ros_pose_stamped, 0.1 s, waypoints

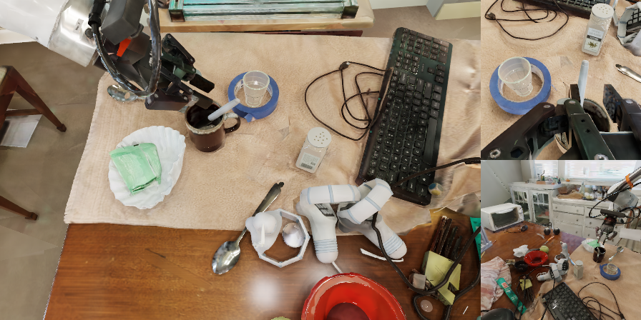R 487 -115 155, 5 78 -63, 100 -4 2, 30. Camera 816 -60 556, -46 0 -89, 1 100 0
pose: {position: {x: 0.4870, y: -0.1152, z: 0.1551}, orientation: {x: -0.648, y: -0.628, z: -0.317, w: 0.291}}
gripper: {position: 0.0300}

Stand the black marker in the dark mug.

pose: {position: {x: 0.4821, y: -0.1319, z: 0.1959}, orientation: {x: -0.652, y: -0.631, z: -0.308, w: 0.287}}
gripper: {position: 0.0680}
